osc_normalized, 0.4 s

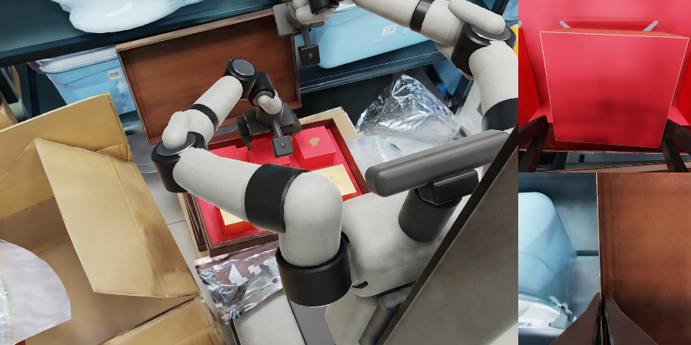R 619 -76 217, 55 -7 -83, 6 100 -4, 3. L 444 46 50, -1 5 -100, 4 100 5, 89. Camera -263 322 1082, 51 -19 -84, -34 -94 0

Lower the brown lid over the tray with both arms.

[0.000, 0.000, 0.000, 0.000, 0.000, 0.000, 1.00, 0.002, -0.010, 0.124, 0.000, -0.001, 0.000, -1.00]
